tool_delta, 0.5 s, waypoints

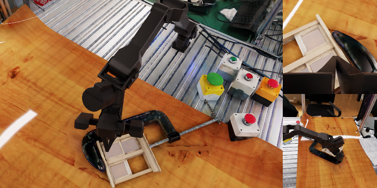R -19 647 285, -5 81 -58, -99 2 11, 0. Camera 691, 10 79 60, 99 -12 0

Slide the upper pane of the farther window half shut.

R533448535500500500500
